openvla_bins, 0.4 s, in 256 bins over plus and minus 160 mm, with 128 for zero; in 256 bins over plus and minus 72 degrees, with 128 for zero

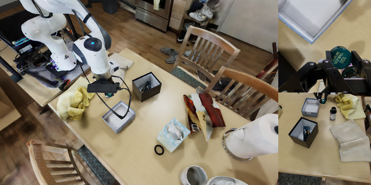R -172 6 832, 1 57 82, -100 -1 2, 39. Camera 836, 0 -55 -83

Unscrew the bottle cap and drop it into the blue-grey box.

144 152 113 128 137 142 0
